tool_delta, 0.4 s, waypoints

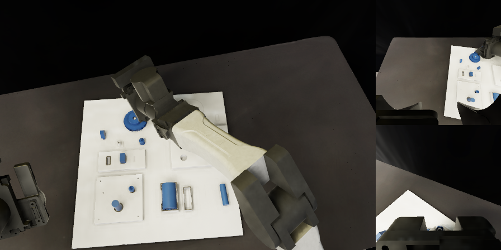R -133 720 422, -53 55 65, 77 0 63, 13. L -292 544 120, -19 70 69, 97 2 25, 74. Camera 754, 0 89 45, 100 1 0

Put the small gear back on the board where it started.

R566502460500501500487 L500500500500500500500
